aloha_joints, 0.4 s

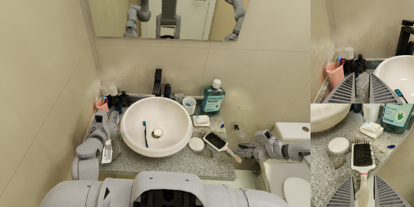R joints -128 -67 32 -106 36 -27 48, 435 -379 76, 47 47 -75, 70 -71 0, 44. L joints 110 -5 -9 -154 10 59 -20, 522 261 205, 93 -4 -37, -5 -100 0, 30. Camera -140 16 981, 69 3 -72, 5 -100 0
[1.916, -0.081, -0.152, -2.687, 0.178, 1.034, -0.352, 0.25, -2.226, -1.174, 0.560, -1.842, 0.635, -0.472, 0.843, 0.37]

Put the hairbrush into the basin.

[1.896, -0.063, 0.121, -2.709, 0.271, 1.138, -0.222, 0.00, -2.098, -1.198, 0.356, -1.784, 0.647, -0.417, 0.767, 0.38]
